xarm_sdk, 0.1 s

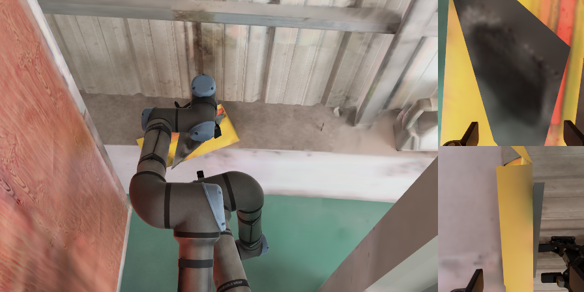R 592 -120 643, 99 -11 0, 0 0 100, 88. L 748 -199 682, 2 -4 -100, 98 20 1, 88. Camera -95 33 2564, 37 -12 -92, -31 -95 0
right.set_servo_cartesian([592.2, -119.9, 643.3, 89.9, 0.0, 83.8])
right.set_gripper_position(850)
left.set_servo_cartesian([748.4, -199.1, 681.6, 179.2, 2.6, 101.4])
left.set_gripper_position(850)

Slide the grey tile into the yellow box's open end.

right.set_servo_cartesian([592.1, -120.0, 643.3, 89.9, 0.1, 83.8])
left.set_servo_cartesian([744.5, -185.2, 667.8, 178.8, 2.1, 101.4])
